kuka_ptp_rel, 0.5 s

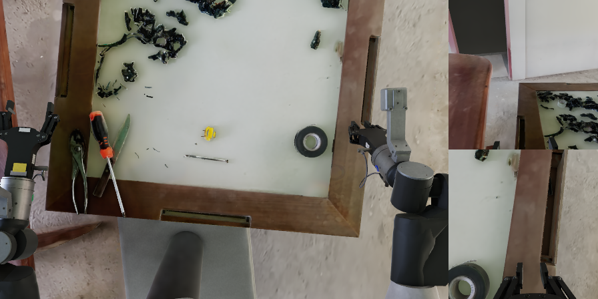R joints -19 49 18 -97 48 63 4, 382 -482 51, 44 -2 -90, -7 -100 -2, 24. L joints 21 9 0 -120 -7 23 -6, 472 216 188, 96 -14 -25, -14 -99 0, 70. Camera 379 -132 965, -3 -3 -100, -9 -100 3

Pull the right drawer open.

R: PTP_REL {A1 8.98, A2 2.46, A3 -7.11, A4 9.15, A5 6.77, A6 -1.45, A7 -7.03}
R: GRIP(24.5)
